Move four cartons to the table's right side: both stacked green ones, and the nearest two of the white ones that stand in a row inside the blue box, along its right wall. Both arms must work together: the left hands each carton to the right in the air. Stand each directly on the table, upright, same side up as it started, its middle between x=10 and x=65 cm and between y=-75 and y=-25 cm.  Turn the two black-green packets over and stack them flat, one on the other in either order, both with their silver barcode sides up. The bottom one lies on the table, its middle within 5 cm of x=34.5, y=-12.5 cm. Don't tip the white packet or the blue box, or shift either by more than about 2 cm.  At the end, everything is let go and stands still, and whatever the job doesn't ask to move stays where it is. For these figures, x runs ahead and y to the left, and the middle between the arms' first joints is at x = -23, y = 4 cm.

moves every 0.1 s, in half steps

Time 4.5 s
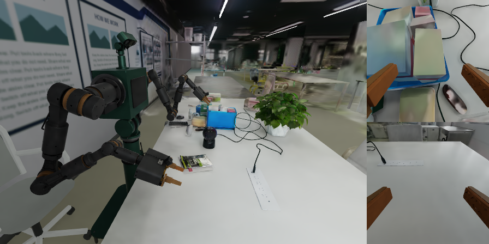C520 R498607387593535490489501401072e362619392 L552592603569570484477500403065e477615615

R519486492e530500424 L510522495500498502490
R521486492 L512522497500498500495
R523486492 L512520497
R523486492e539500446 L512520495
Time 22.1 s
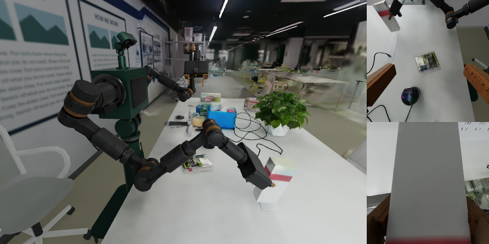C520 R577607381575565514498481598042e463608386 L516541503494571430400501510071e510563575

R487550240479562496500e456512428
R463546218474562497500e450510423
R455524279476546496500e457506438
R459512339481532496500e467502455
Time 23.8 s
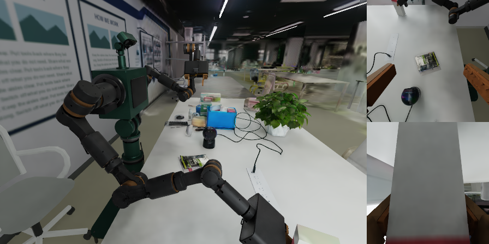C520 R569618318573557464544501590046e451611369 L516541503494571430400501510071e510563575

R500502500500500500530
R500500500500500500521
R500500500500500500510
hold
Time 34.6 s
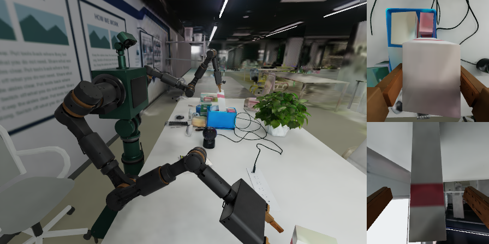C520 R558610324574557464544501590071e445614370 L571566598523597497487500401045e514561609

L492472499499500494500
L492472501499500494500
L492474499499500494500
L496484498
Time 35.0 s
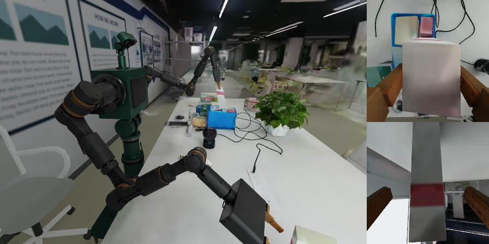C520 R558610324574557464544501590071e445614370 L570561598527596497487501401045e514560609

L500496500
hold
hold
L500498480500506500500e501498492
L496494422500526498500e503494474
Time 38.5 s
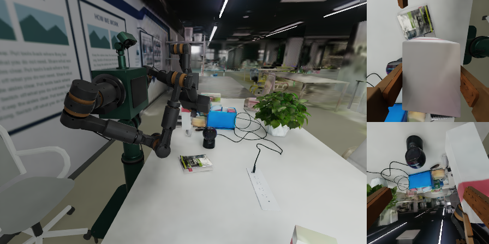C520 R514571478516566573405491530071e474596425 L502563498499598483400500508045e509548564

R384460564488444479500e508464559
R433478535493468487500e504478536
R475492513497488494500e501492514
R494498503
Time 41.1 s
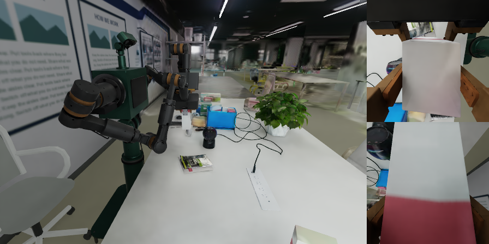C520 R502578497507570571400504506048e468599435 L502563498499599483400501508045e501557552

R500500500500500500487e495500509
R500500500500500500487e495502509
R500500502502500500487
R500500500500500500494 L500500502502500500527
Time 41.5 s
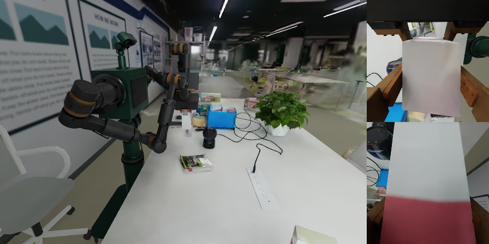C520 R502578497507570571400503506046e467599436 L502563498499599483400501508049e500558552

R500500500500500500494 L500500500500500500527
R500500500500500500494 L500500500500500500519e491506489
R500500500500500500504 L500500500500500502507e491506489
hold
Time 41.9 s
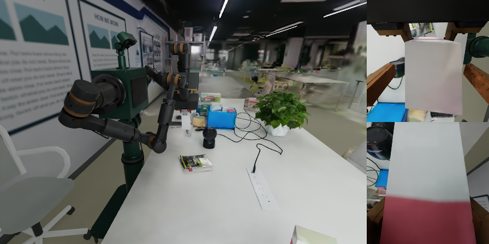C520 R502578497507570571400503506046e467599436 L502563498499598483400501508072e499558550

hold
R500498498 L500494504
R500494496 L501490508496500500500
R499490492 L501482510490500501500
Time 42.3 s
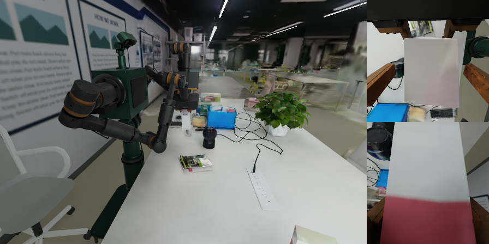C520 R502578496507570571400503506046e468598436 L502561499498598480400500509072e500558551

R499486488 L501478512488500501500
R499484488 L503478512488500501500
R501484488 L503476512488500501500
R501486488 L501476514488498501500
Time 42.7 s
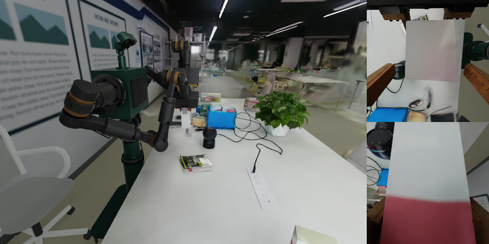C520 R502575494506570571400503506046e469596435 L502556501498596472400500509072e500558552

R499486488 L501476514488498501500
R499484488 L503478514488500501500
R499484488 L503478512488500501500
R499484488 L501476512488500501500
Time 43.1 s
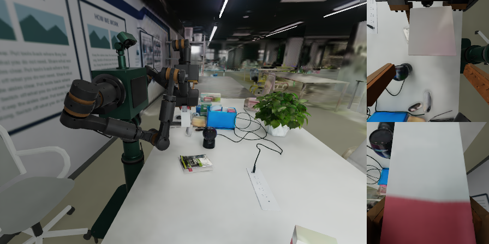C520 R501572492506570571400503506046e471595435 L503552504497593464400500509072e501558553

R499484488 L501476514488500501500
R501492492 L503486508492500501500e507498511
R502498498 L502496502e507498509
Re497498510
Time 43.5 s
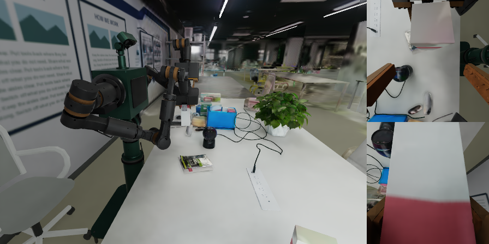C520 R501570490507570572400503506046e472593435 L503549506497591459400500509072e502558555

Re497500510
hold
hold
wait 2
R512502497500506502500e500502496
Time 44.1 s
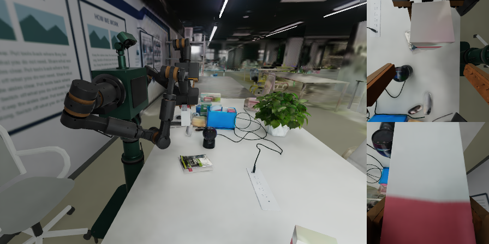C520 R502570490507569572400503506046e472593435 L503549506497591459400500509072e502558555

R545512489503522510500e502508484
R592526472506544517500e502516464
R637544446506564523500e502522445
R672564410509580525500e501528430
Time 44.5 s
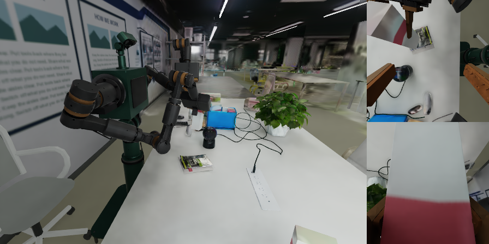C520 R525576483525567569410489543046e473596427 L503549506497591459400500509072e502558555

R693582366506592523500e498532418
R700598317504600518500e493530408
R691608269499602510500e486532403
R665610228494600503500e480528400
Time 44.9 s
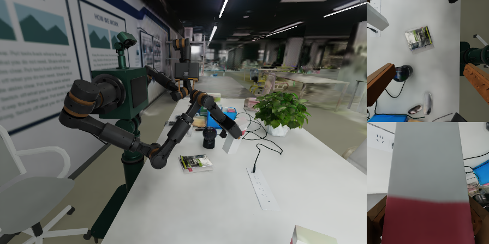C520 R567596441561569538465480592046e471603408 L503549506497591459400500509072e502558555

R630600203489594495500e474524400
R590584197483584490500e470520405
R553564213479570488500e469514413
R524546246478556486500e470510425
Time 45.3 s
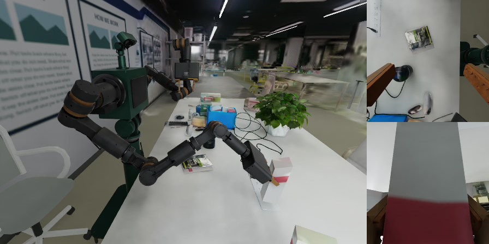C520 R584610386575566494517490598046e466606391 L503549506497591459400500509072e502558555

R507528290479542488500e472508439
R496518348483528492500e479504454
R495510412489516495500e485502473
R497504468496506498500e495500490
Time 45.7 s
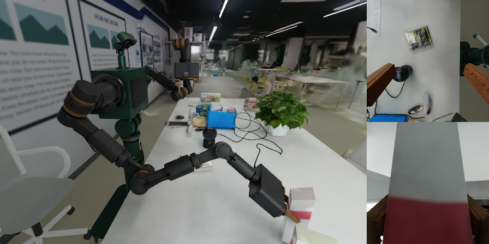C520 R584615351575558468539500592046e461608380 L503549506497591459400500509072e502558555

R499502494
hold
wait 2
R500504500
R500510500
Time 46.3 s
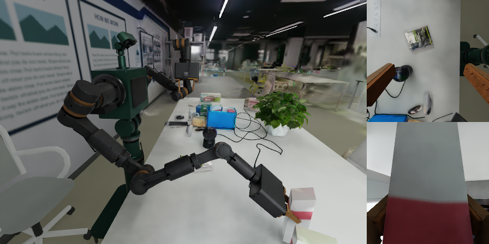C520 R585615351575558468540500592046e461608380 L503549506497591459400500509072e502558555

R500516500
R500518500
R498516500
R498514500
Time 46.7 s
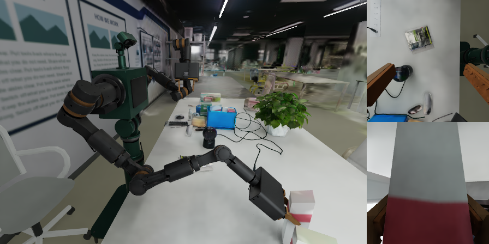C520 R585618351575557468539500592046e460609381 L503549506497591459400500509072e502558555

R500508500500500500526
R500502500500500500526
R500500500500500500518
R500500500500500500506
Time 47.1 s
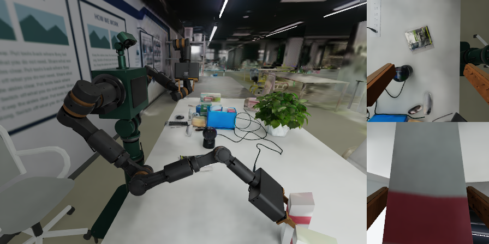C520 R585619351575557468539500592072e459609381 L503549506497591459400500509072e502558555

hold
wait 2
R496498500
R492496503
R486492505
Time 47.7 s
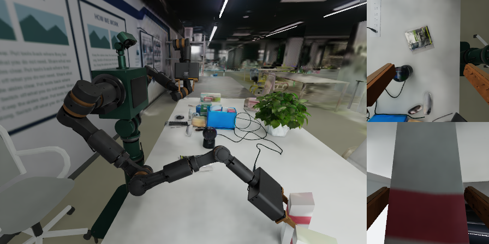C520 R584618352575557468539500592072e459609381 L503549506497591459400500509072e502558555

R483488508
R483486508
R483486508
R481486508
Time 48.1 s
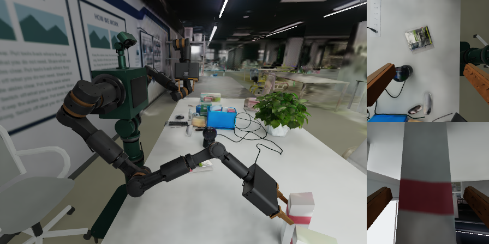C520 R580615353575557468539500592072e457611381 L503549506497591459400500509072e502558555

R481486508
R481484508
R481484510
R481484510
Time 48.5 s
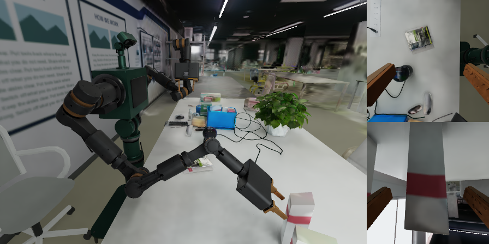C520 R576612355575557468539499592072e456612381 L503549506497591459400500509072e502558555

R479484508
R488492505
hold
hold
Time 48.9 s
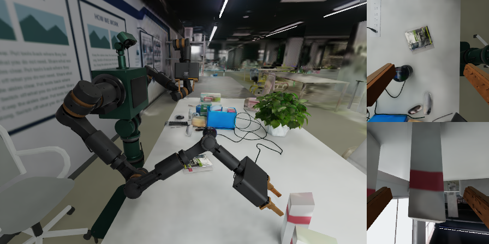C520 R574610356575557468539499592072e455613381 L503549506497591459400500509072e502558556

hold
L511504507498496502500e503506506
L539516528495486509500e509526527
L576534559487472513500e516552557
L608554593482458518500e519576585
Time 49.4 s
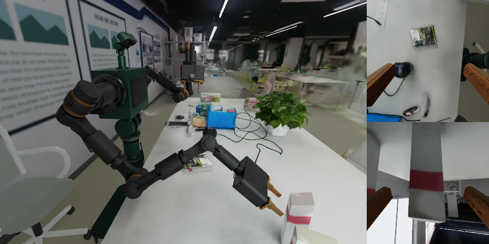C520 R574610356575557468539499592072e455613381 L514554514497588453400493494072e504566564

L628576634480446520500e511594609
L637594677480434518500e499604631
L629606720483424514500e483608647
L607612760491418509500e466602656
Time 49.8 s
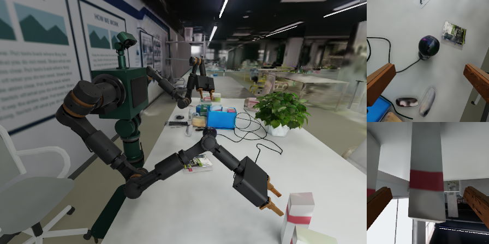C520 R574610356575557468539499592072e455613381 L542573555515581443417479448072e503586591

L572608790498416504500e448590658
L533592806506414499500e434576658
L495568804512418497500e425558648
L463542785517428494500e423540635
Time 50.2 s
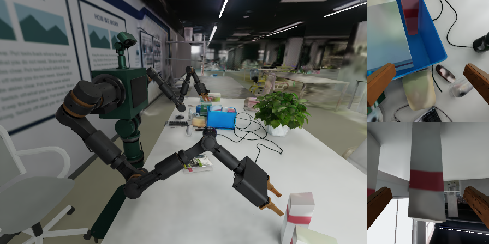C520 R574610356575557468539499592072e455613381 L547590617545582465461483409072e490601622

L443518751523436492500e427524616
L436498704523448492500e435512591
L445490646519464494500e453504567
L464490584512480495500e472500539
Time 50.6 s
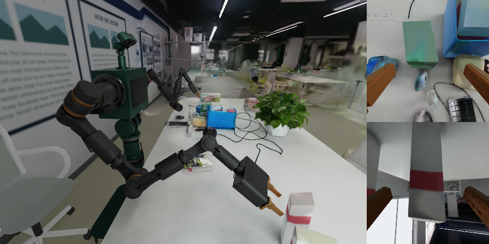C520 R574610356575557468539499592072e455613381 L536590655556582495493498400072e479603639

L485496530504492498500e489500515
L497498506
hold
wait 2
L514514499500496500500e495510492
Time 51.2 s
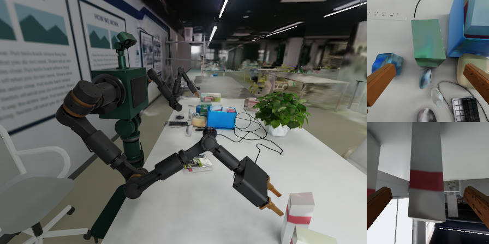C520 R574611356575557468539499592072e455613381 L536590658558582497496500400072e477605640

L540546496502484502500e485530471
L554574492504478502500e473544456
L541566490504486502500e474538462
L515532492e488516483
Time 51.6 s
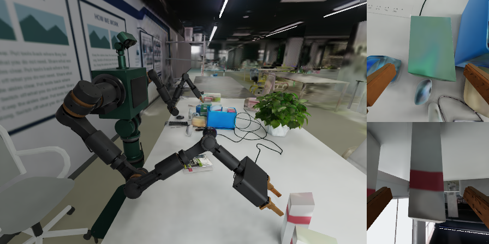C520 R574610356575557468539499592072e455613381 L544601657557582506508502400072e473611634

L502506498
L500500500
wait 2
L500502498
hold
L504508500
L508514499
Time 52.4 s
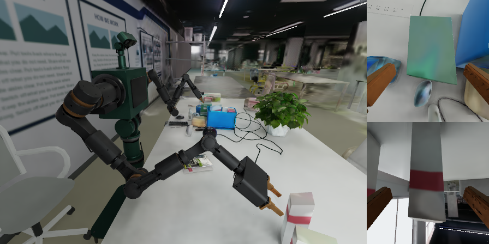C520 R574611356575557468539499592072e455613381 L545602657557582507508502400072e472611634

L508516499
L508516501
L504510504
L500504504
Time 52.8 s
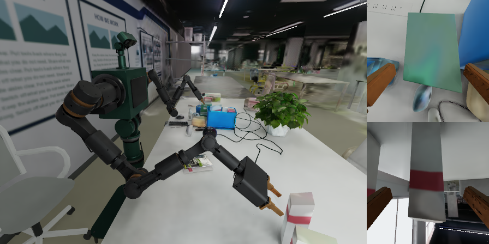C520 R574611356575557468539499592072e455613381 L547604657557582507508502400072e471612633

L502506504
L506510503
L510516501
L512520499498500500500
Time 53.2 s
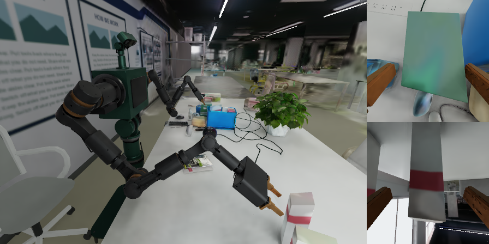C520 R574611356575557468539499592072e455613381 L548607658557582506508502400072e471613633

L512520499
L512518499498502500500
L506512499
L506512499
